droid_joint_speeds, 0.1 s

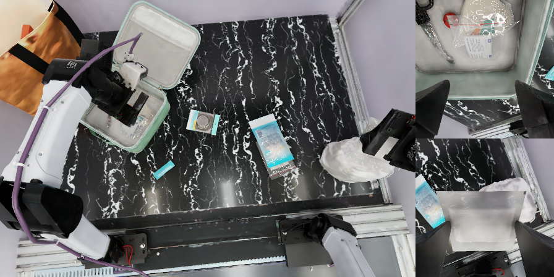R joints -26 58 73 -64 -1 -1, 215 -403 272, 61 -26 -75, -40 -92 0, 85. L joints -11 116 105 -69 4 28, 396 242 130, 16 -9 -98, -62 -78 -3, 86. Camera 146 3 768, 22 -2 -97, -9 -100 0

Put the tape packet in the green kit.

[0.00, 0.00, 0.00, 0.00, 0.00, 0.00, 0.09, -0.34, 0.13, 0.20, -0.07, 0.09, 0.21, 0.00]
